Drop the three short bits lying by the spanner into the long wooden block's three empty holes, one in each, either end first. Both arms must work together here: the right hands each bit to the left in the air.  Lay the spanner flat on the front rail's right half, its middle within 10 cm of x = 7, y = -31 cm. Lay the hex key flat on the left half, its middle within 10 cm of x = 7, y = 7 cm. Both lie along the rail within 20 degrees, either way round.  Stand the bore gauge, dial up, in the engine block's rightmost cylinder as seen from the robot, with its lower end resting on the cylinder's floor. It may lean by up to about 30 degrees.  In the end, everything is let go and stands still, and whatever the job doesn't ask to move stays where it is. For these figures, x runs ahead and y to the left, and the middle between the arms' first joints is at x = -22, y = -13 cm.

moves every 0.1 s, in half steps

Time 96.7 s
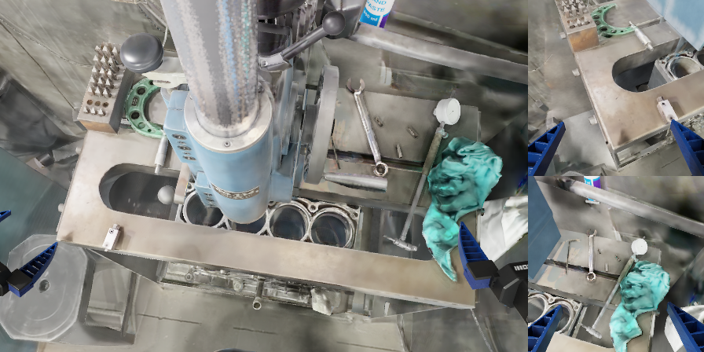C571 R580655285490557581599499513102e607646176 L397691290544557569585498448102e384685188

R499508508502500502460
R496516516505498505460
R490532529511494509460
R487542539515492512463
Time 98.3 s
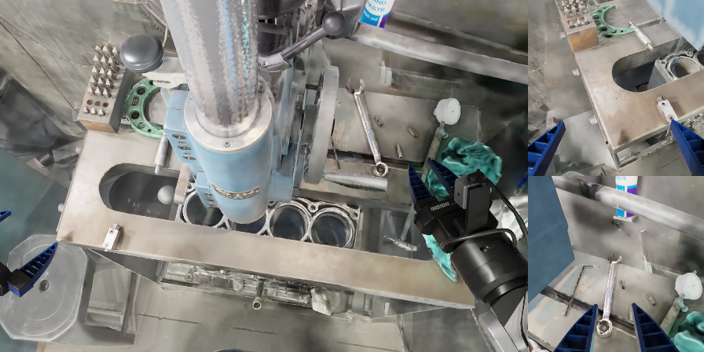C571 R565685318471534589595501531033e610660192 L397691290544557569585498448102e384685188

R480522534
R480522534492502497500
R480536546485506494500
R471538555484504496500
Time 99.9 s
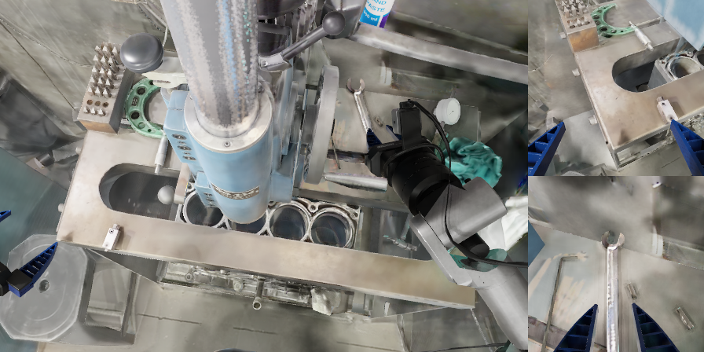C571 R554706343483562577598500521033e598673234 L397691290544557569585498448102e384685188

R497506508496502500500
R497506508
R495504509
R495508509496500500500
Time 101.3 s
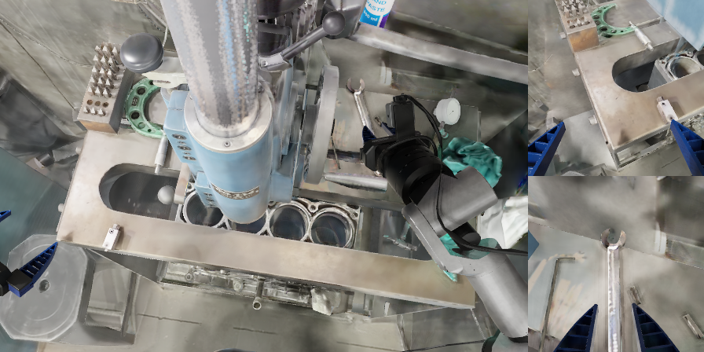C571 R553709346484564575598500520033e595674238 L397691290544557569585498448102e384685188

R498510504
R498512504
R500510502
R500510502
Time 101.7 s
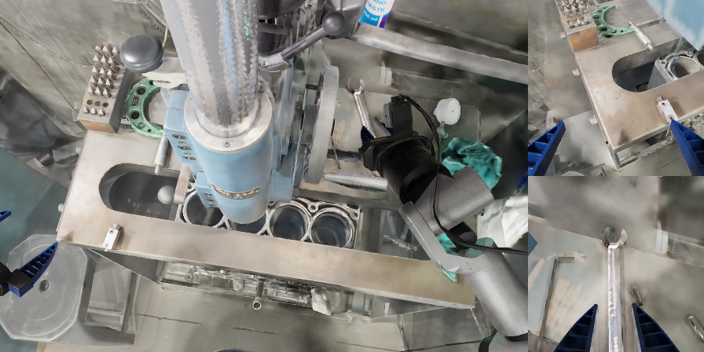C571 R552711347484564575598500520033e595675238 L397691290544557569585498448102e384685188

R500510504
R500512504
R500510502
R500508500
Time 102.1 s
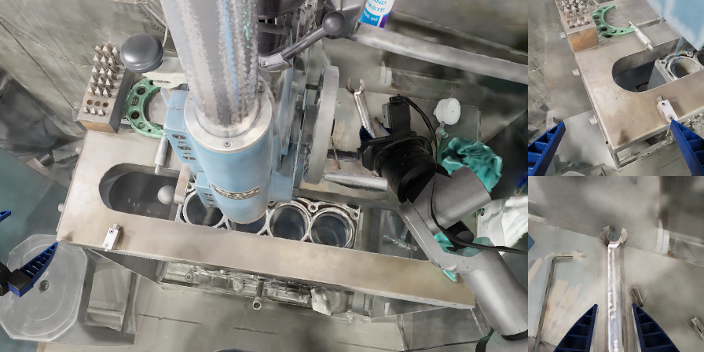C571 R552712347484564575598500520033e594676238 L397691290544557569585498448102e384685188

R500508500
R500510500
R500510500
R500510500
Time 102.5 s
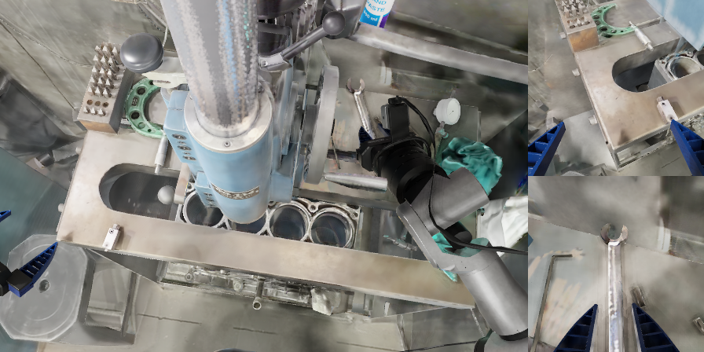C571 R552714348484564575598500520033e594677238 L397691290544557569585498448102e384685188

R500510500
R500510498
R502510498
R502510500
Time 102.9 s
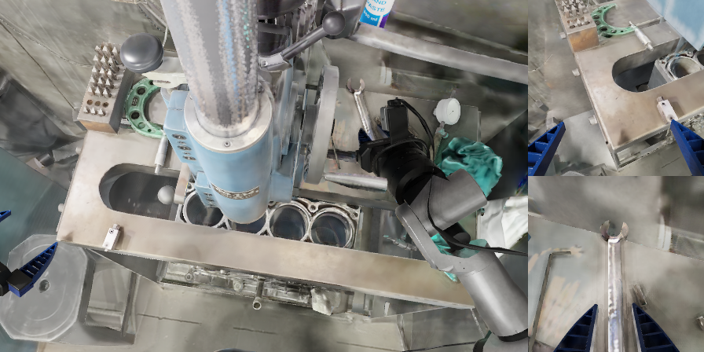C571 R552716348484564575598500520033e594678238 L397691290544557569585498448102e384685188

R500510500
R500508500
R500508500
R500510500
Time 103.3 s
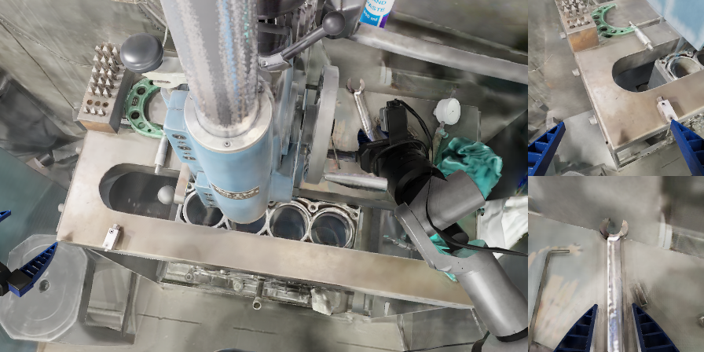C571 R552717348484564575598500520033e593678237 L397691290544557569585498448102e384685188

R500510498
R500510498
R502510500
R500508500
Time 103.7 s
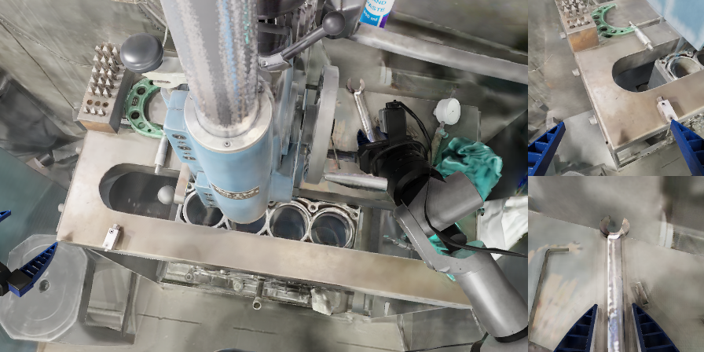C571 R552718348484564576598500520033e593679237 L397691290544557569585498448102e384685188

R502506498
R500506496
R500500500
hold
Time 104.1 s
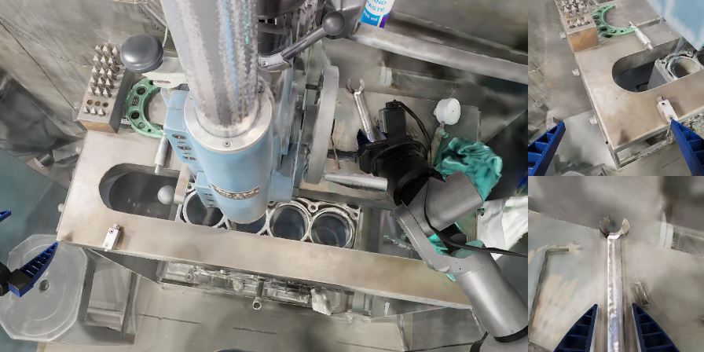C571 R552718348484564576598500520033e593679237 L397691290544557569585498448102e384685188

hold
hold
R500500500502500500468
R500500500502500500468
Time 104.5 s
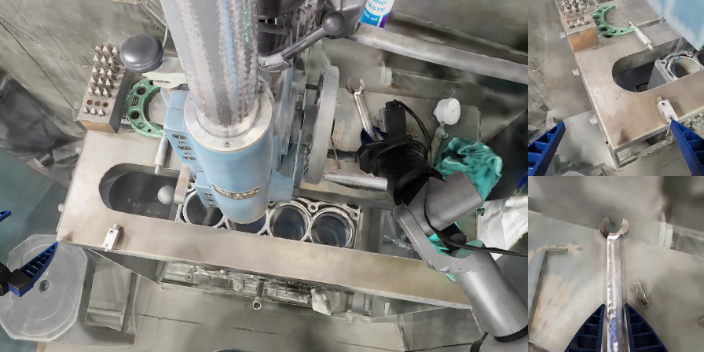C571 R552718348485564576598500520017e593679237 L397691290544557569585498448102e384685188

R500502500500500500482
R498500500500500500487
R498500500500500500487
R500500498500500500487
R500494500
R500486500
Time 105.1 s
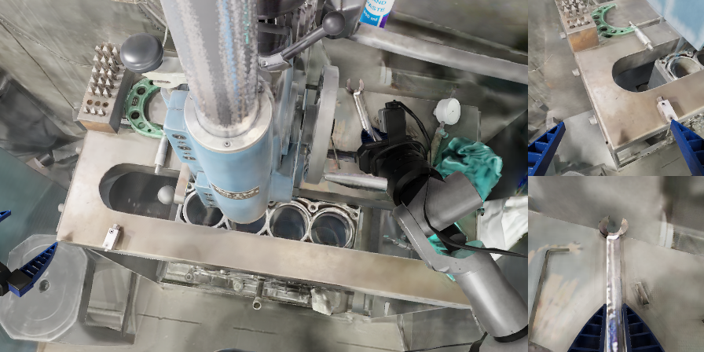C571 R552718348484564575598500520015e593679237 L397691290544557569585498448102e384685188

R502460500
R502434502
R503444508
R501472506
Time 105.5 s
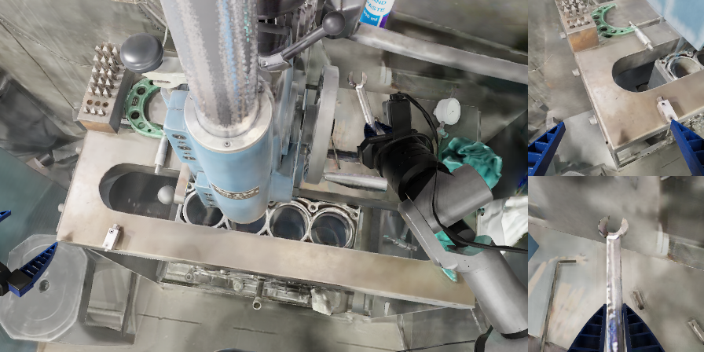C571 R552710348484564575598500520015e594676239 L397691290544557569585498448102e384685188

R502492502
R502492502
R502492502
R502492502
R502494502
R502496502
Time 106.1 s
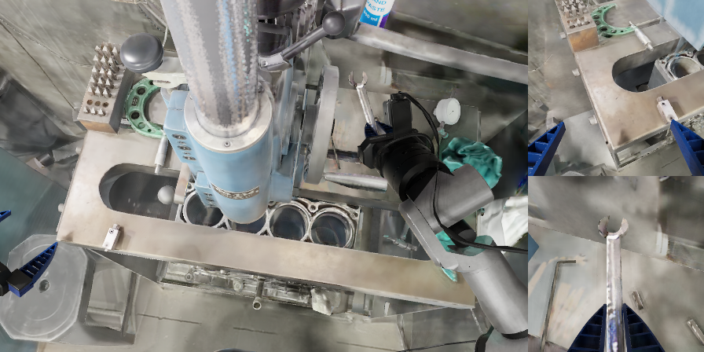C571 R552710347484564575598500520015e594676239 L397691290544557569585498448102e384685188

hold
hold
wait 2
R499500492500496500490
R498500484500492500490
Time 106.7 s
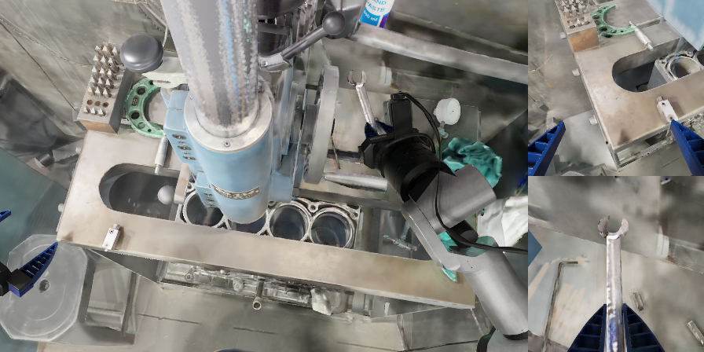C571 R552709347483563575598500522015e595675238 L397691290544557569585498448102e384685188

R498502468500486500490
R496504455500480500490
R498504439498474500490
R497504429498470500490
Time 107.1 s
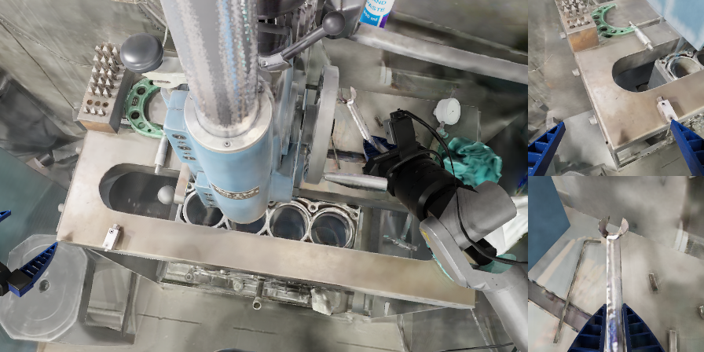C571 R550708337470563571592501539015e600673230 L397691290544557569585498448102e384685188

R502504454500482498490
R502506452500482498490
R492504435498472500490
R500506450498480500490
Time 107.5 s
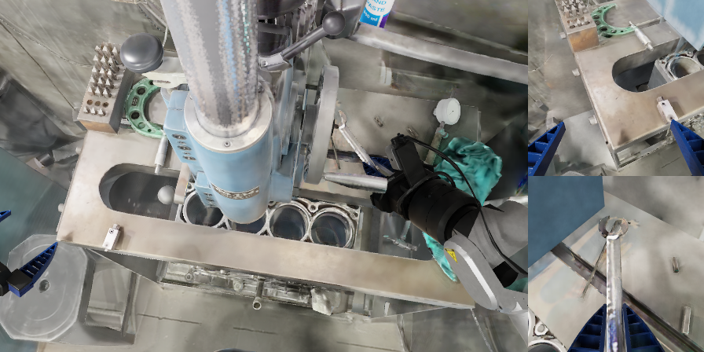C571 R549709326459564565584500554015e605669221 L397691290544557569585498448102e384685188

R500506450500480500490
R494504433500472500490
R500506450498480500490
R500506450498480500490
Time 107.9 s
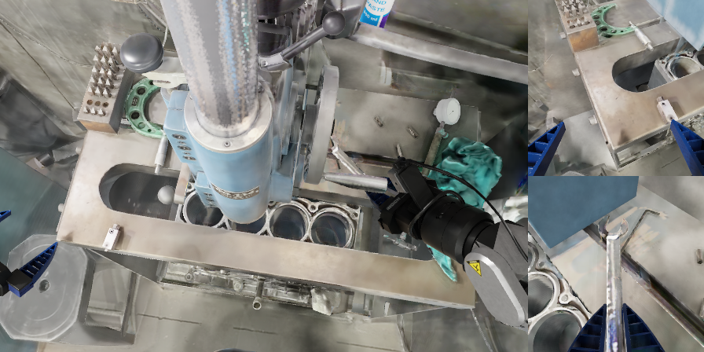C571 R547708315448563557574500568015e608666214 L397691290544557569585498448102e384685188

R496506435498472500490
R500508450498480500490
R500508450498480500490
R494508433498472500490
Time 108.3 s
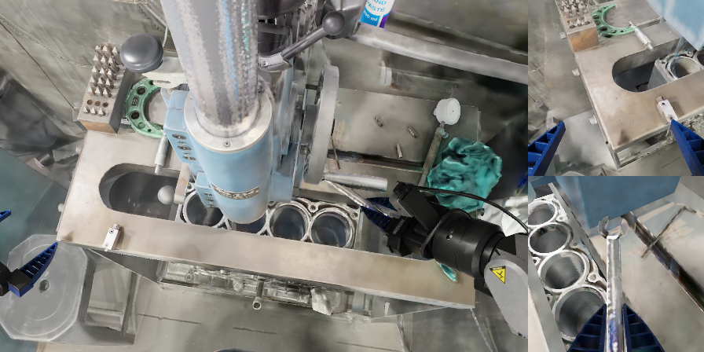C571 R546709303438563546560499580015e609665209 L397691290544557569585498448102e384685188

R498508449498480500490
R498510449498480500490
R492510433498472500490
R496510449498480502490
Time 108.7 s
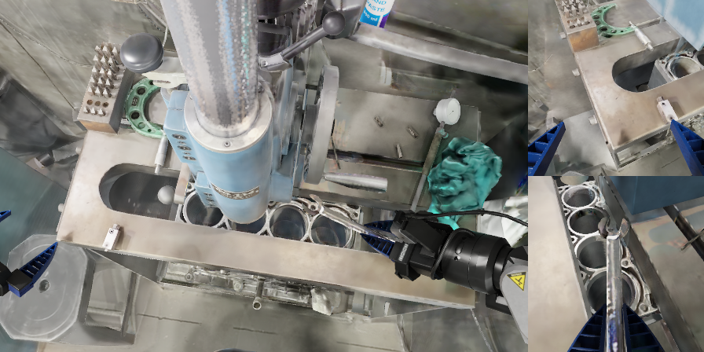C571 R545710292431564535544499590015e609666204 L397691290544557569585498448102e384685188

R496508453498480502490
R495510447498476500490
R494510451498480500490
R495512461498486502490
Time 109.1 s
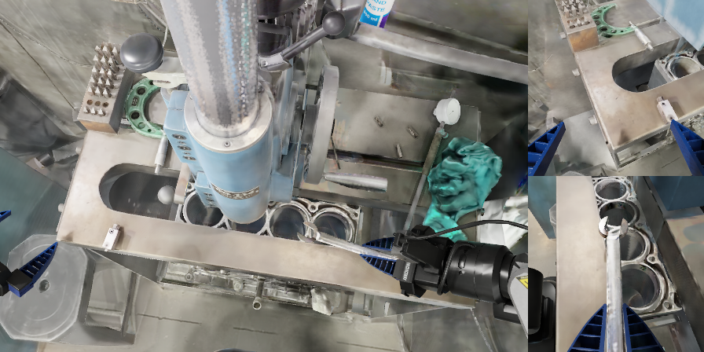C571 R544712283427564524531499595015e609666202 L397691290544557569585498448102e384685188

R494512467498488502490
R496512471498488502490
R497510475500490502490
R498508486e505488495
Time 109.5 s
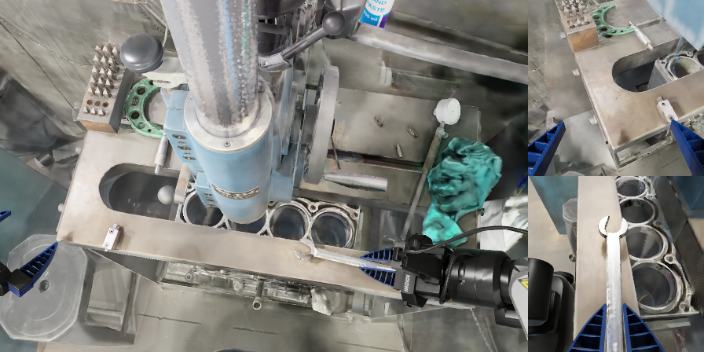C571 R543713278425564519523499597015e609667201 L397691290544557569585498448102e384685188

R498508488498498502490e504484497
R500510486498496500490
R498510486
R498510488498496502490
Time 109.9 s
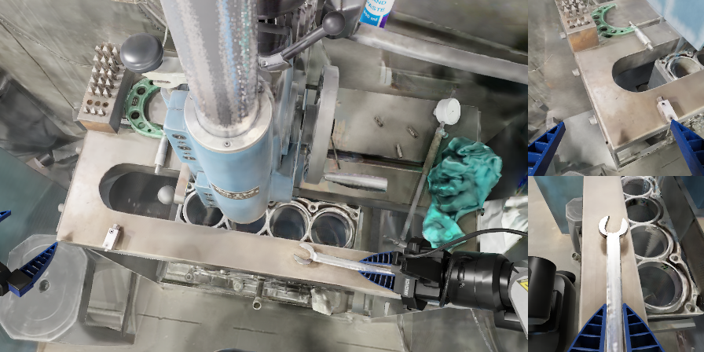C571 R543715276425564517521499598015e609665201 L397691290544557569585498448102e384685188

R497508490
R497510494e502492502
R497510496e502492502
R501510494498498500517
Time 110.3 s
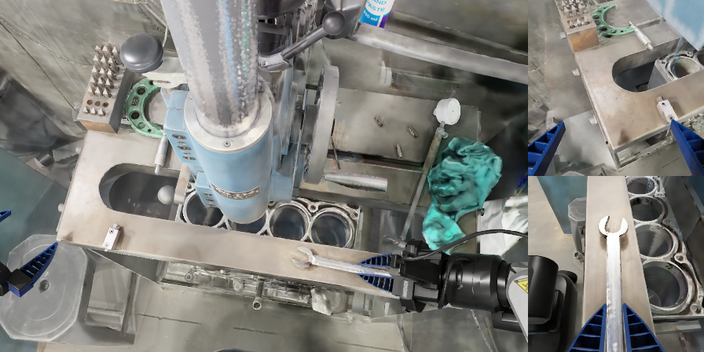C571 R543716276425564516520499598016e610664201 L397691290544557569585498448102e384685188

R500506496498498500517
R500502498498500500513
R499502496
R500504496
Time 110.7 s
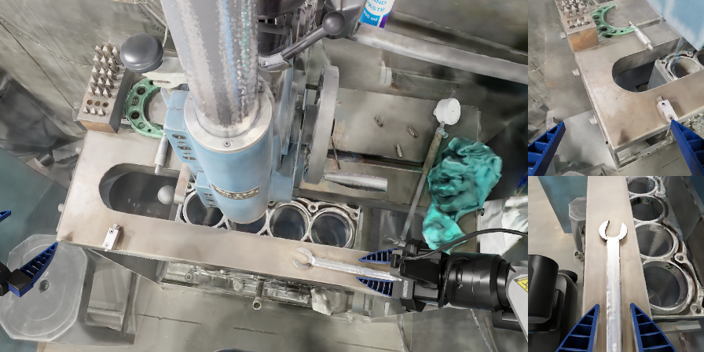C571 R543716276425564516520499598030e610664201 L397691290544557569585498448102e384685188

R500504496
R500504496
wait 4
R498492502
R497482506
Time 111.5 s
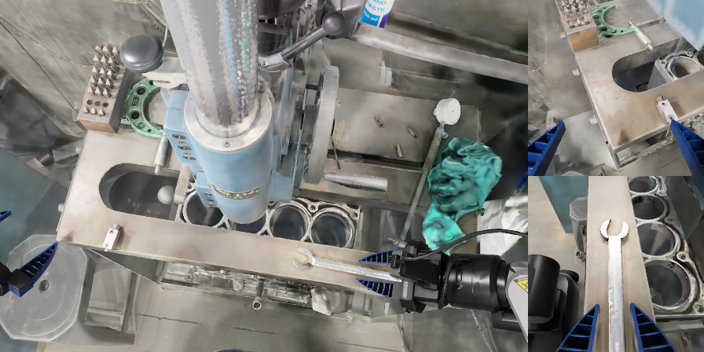C571 R543716275425564515520500598030e610664201 L397691290544557569585498448102e384685188

R498474520500508500492
R496472534502514500492
R492476551502522498500
R490480563502528498500
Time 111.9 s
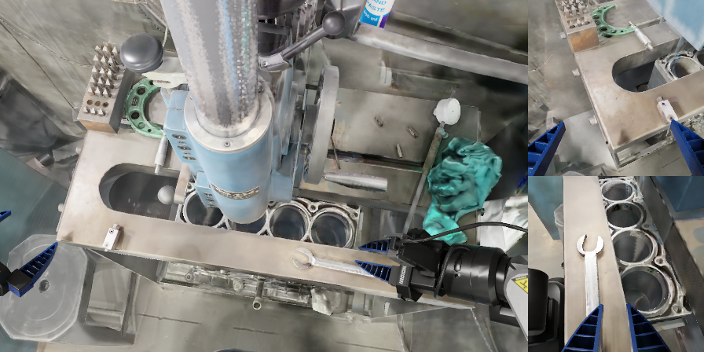C571 R542711283427564525533501594023e610662203 L397691290544557569585498448102e384685188

R487488569502530500500
R487494571502532500500
R488496549502520500500
R488496549502520500500
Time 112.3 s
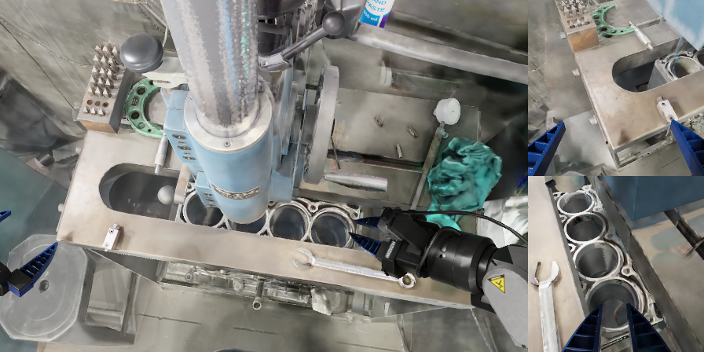C571 R540711296434564540552500586023e610662207 L397691290544557569585498448102e384685188

R488498567500530500500
R484496550502520500500
R484496548502520500500
R486498565502530500500
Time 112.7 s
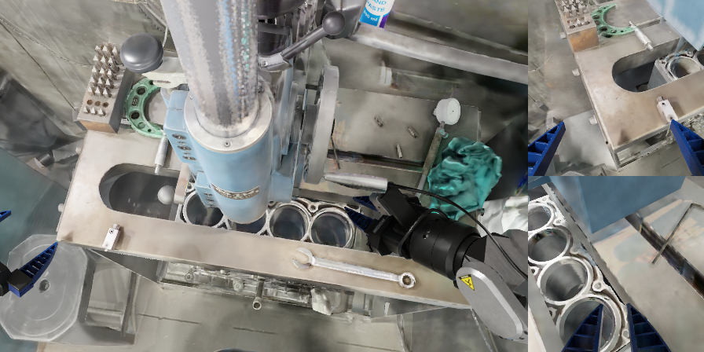C571 R540712306443565550566501575023e609663212 L397691290544557569585498448102e384685188

R482494548504520500500
R480494548502518502500e481532538
R486498565500528502500e472544549
R483496552502522502500
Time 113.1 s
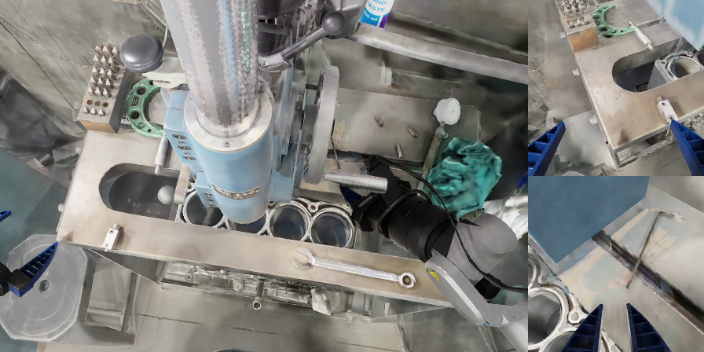C571 R538712318454565561579500561023e606669221 L397691290544557569585498448102e384685188

R484496550502520500500
R486500565500528500500
R482496550502520502500
R482494546502518502500
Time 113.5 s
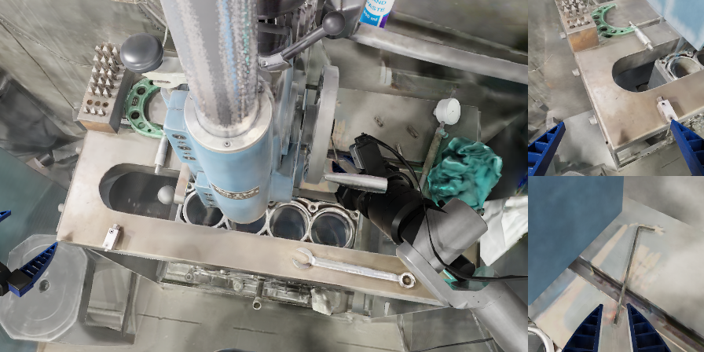C571 R535712329464564568588500547023e600675230 L397691290544557569585498448102e384685188

R492498549500522500500
R484496546502520502500
R488498531502512502500
R489500523500508500500
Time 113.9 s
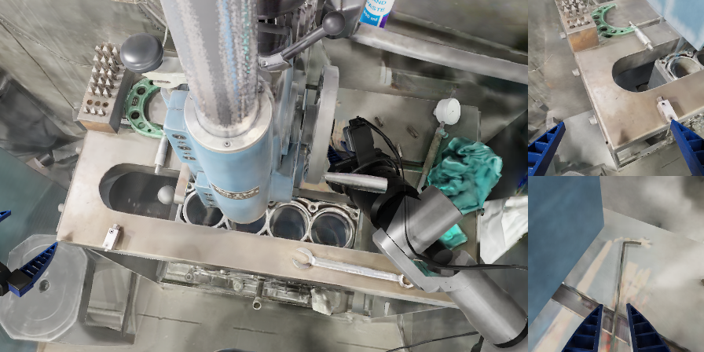C571 R534712337473564572594500535023e593679237 L397691290544557569585498448102e384685188

R495498526500512500500
R491496523500510502500
R494498519500508500500
R496498516500506500500
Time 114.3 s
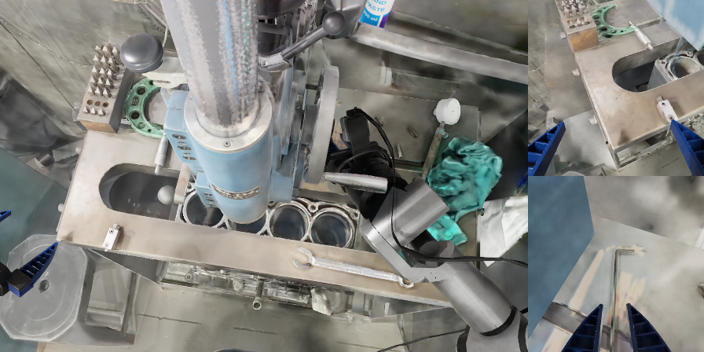C571 R533713342479564574596500527023e589680241 L397691290544557569585498448102e384685188

R495498511
R499498512502504500500
R499498512502506500500
R495498509
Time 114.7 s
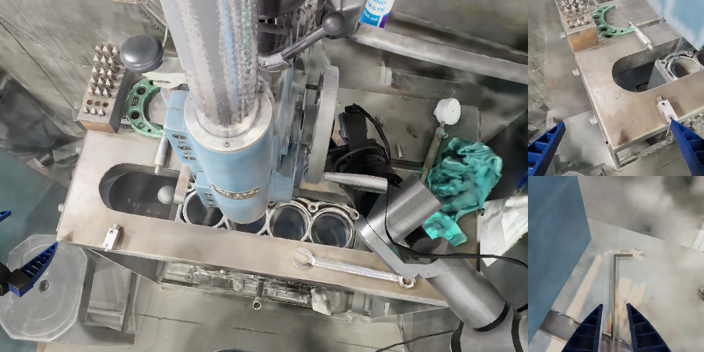C571 R533713343481564575597500524023e587681243 L397691290544557569585498448102e384685188

R497496512500504500500
R497496508
R496498503
hold
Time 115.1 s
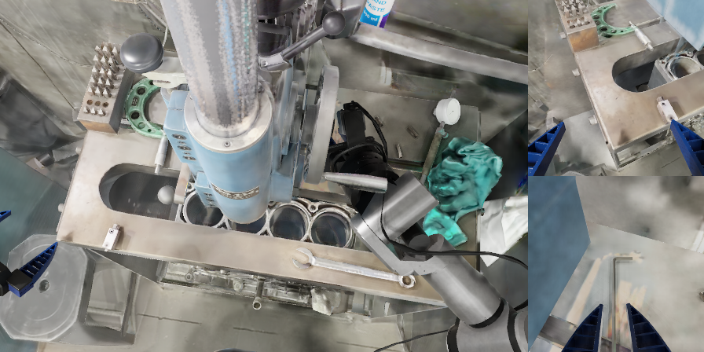C571 R533713345483564575597500523023e586681244 L397691290544557569585498448102e384685188

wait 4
R500502504
R499506506
R497508506
R497508506
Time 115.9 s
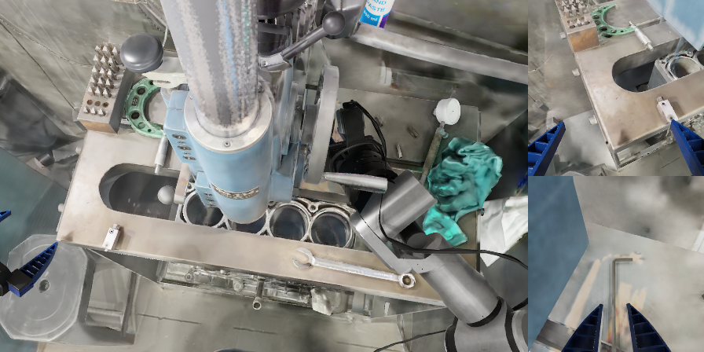C571 R532714346483564575597500522023e585681244 L397691290544557569585498448102e384685188

R497508506
R499508506
R498508504
R498510504
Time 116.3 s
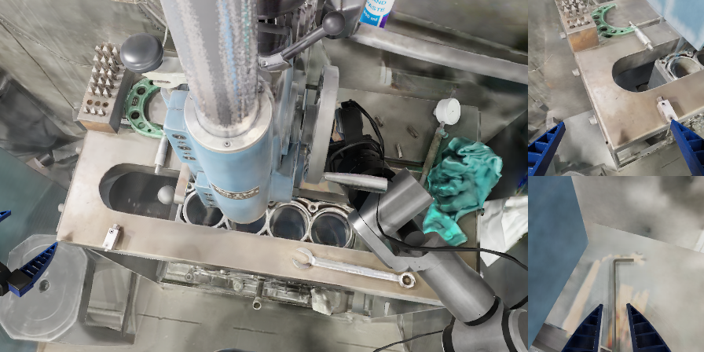C571 R532715347483564575597500522023e584682245 L397691290544557569585498448102e384685188

R498510502
R500508500
R502508500
R502508500
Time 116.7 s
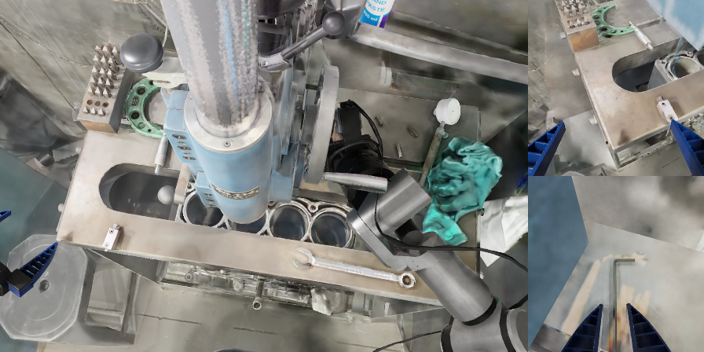C571 R532716347483564575597500523023e584682245 L397691290544557569585498448102e384685188

R500508498
R500506498
R500506498
R500506498
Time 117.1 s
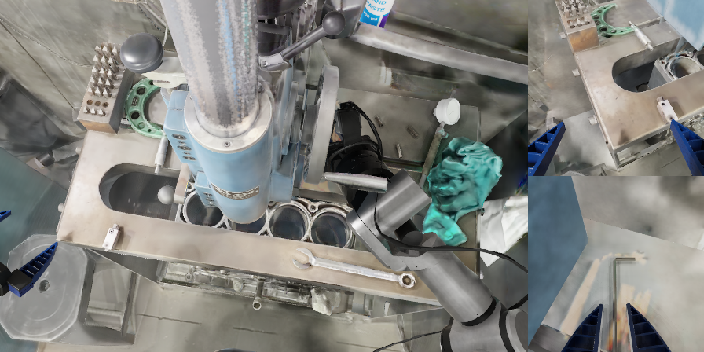C571 R532717347483564575597500523023e584683244 L397691290544557569585498448102e384685188

R500508498
R500508498
R500508498
R500508500
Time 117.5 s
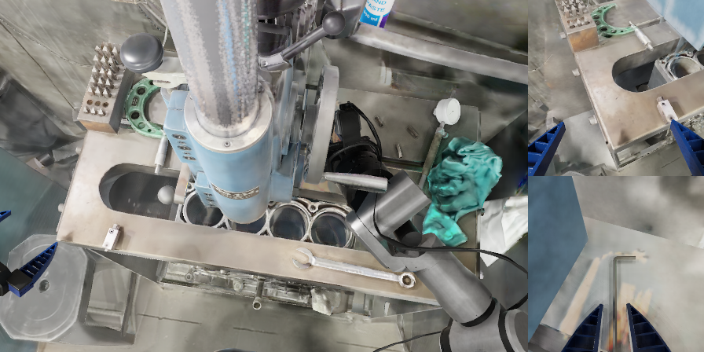C571 R532718347483563575597500523023e584683244 L397691290544557569585498448102e384685188

R500508498
R502510498
R502512496
R502514496
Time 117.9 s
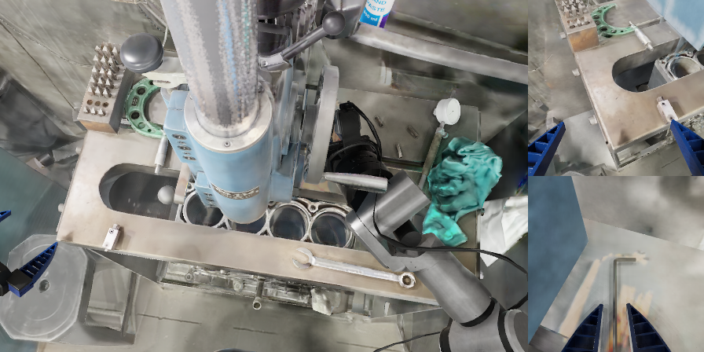C571 R532718348482563576597500523023e584683244 L397691290544557569585498448102e384685188

R500500500500500500500
hold
hold
hold
R500502500500500500478
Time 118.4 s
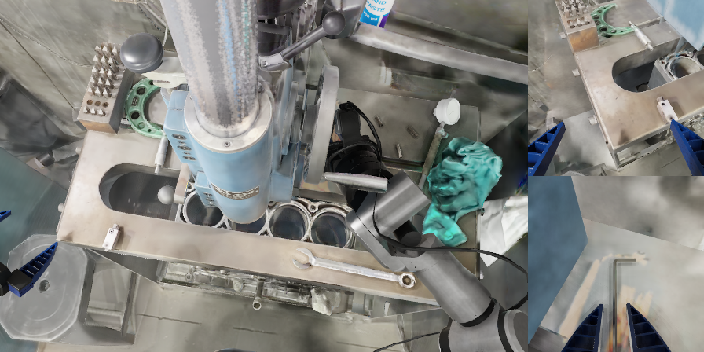C571 R531718348482563576597500523016e584683244 L397691290544557569585498448102e384685188

R500502500500500500478
R500502500500500500491
hold
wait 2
R500494498
